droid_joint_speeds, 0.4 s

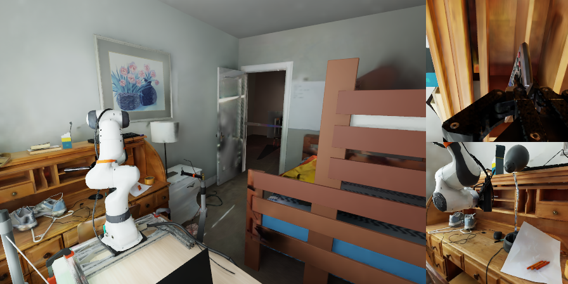R joints -26 14 9 -142 141 111 103, 632 -48 443, 95 32 -2, -2 0 -100, 11. Camera -1081 362 971, 68 -70 -21, -72 -70 0

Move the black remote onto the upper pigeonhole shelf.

[0.01, 0.01, 0.00, 0.02, 0.01, 0.00, 0.00, 1.00]
